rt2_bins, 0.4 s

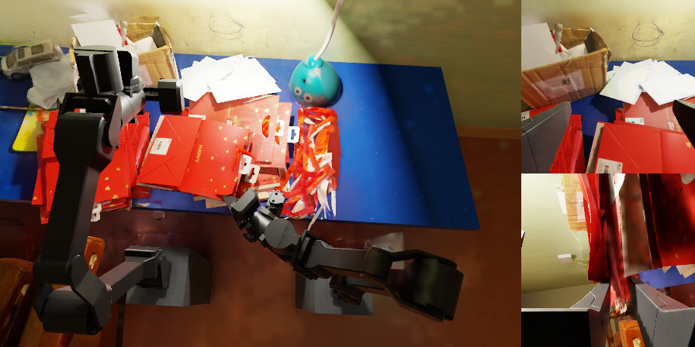R 168 59 116, 60 77 -20, -15 -13 -98, 15. L 353 227 293, 78 -1 -63, 0 -100 1, 86. Camera -42 -23 872, 35 1 -94, 5 -100 0

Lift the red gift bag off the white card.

0 129 127 147 156 135 125 255 128 128 128 128 128 128 0
